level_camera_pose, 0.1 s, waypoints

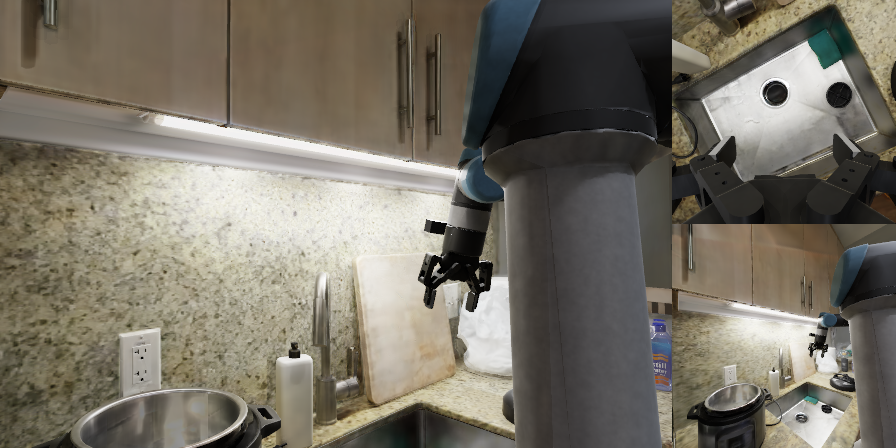R 221 141 854, -18 98 13, 94 13 31, 85. Camera 436, 0 -2 100, 100 0 0
R555535463482598513594513531085

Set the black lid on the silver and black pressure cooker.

R578543481481596518593512536085
